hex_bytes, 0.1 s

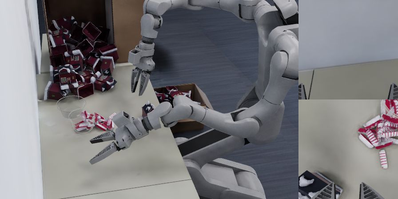R -56 1176 1827, -20 95 -24, -77 0 64, 34. L -226 1196 1416, -87 48 -10, -9 3 100, 119. Base. Camera 1333, 0 56 83, 100 0 0

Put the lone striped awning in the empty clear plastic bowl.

800800800800800800B4B80080080080080080002381D7ED80D
